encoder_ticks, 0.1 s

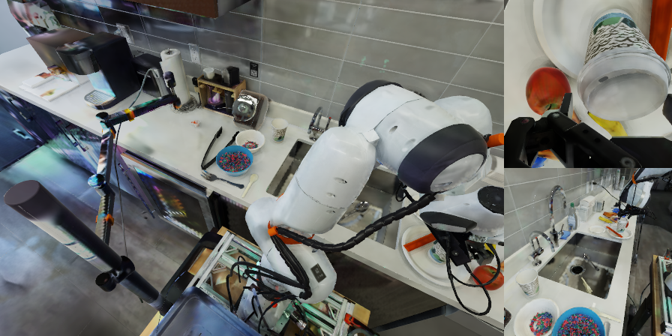R joints -27 18 -18 -133 39 175 -32, 393 -475 306, 27 -33 -90, 76 65 -1, 88. Camera -223 -43 1052, 55 34 -76, 52 -86 0
1739,2250,1842,534,2488,4038,1688,88

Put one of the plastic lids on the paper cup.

1789,2223,1786,527,2437,4010,1736,89
